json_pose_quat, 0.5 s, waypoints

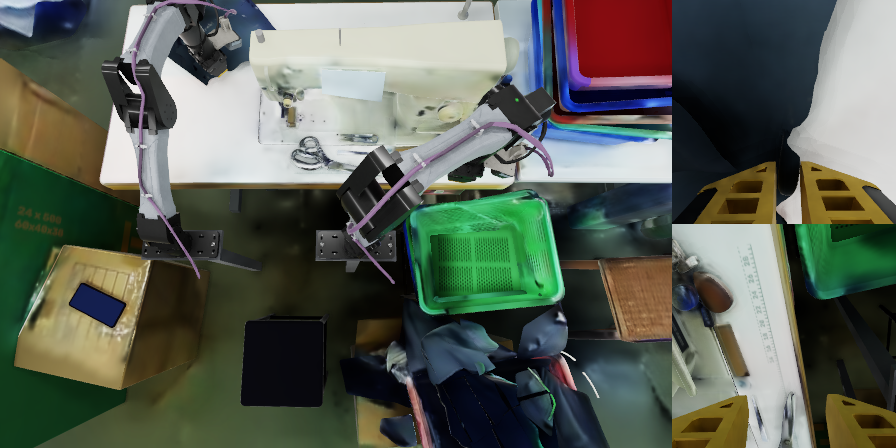R 159 -450 172, 10 1 -100, -98 17 -9, 34. L 512 165 27, 7 -8 -99, -75 -67 0, 8. Camera -122 -199 873, 20 2 -98, 1 -100 -2
{"right": {"position": [0.159, -0.450, 0.172], "rotation": [0.039, -0.642, 0.765, -0.029], "gripper": 0.034}, "left": {"position": [0.512, 0.165, 0.027], "rotation": [0.020, 0.911, -0.408, 0.049], "gripper": 0.008}}

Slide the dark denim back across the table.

{"left": {"position": [0.507, 0.166, 0.059], "rotation": [0.021, 0.912, -0.408, 0.045], "gripper": 0.000}}
